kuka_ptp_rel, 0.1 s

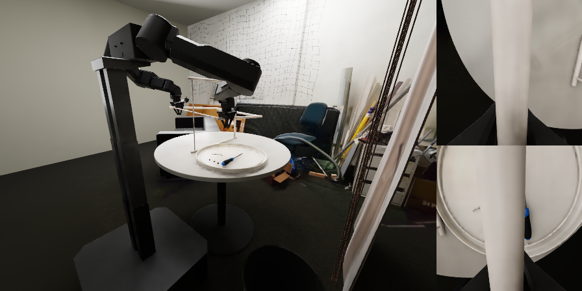R joints -55 48 84 -110 -84 -62 62, 376 -243 209, 7 1 -100, -2 -100 -1, 19. L joints 66 -49 -92 116 92 67 -56, 377 231 243, 11 1 -99, -1 -100 -1, 23. Camera -384 -854 409, 71 63 -31, 67 -75 0

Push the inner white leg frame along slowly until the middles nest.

R: PTP_REL {A1 -0.40, A2 0.00, A3 0.20, A4 -0.24, A5 0.04, A6 -0.30, A7 0.34}
L: PTP_REL {A1 -0.29, A2 -0.03, A3 0.17, A4 -0.28, A5 0.00, A6 -0.37, A7 0.10}
L: GRIP(24.1)
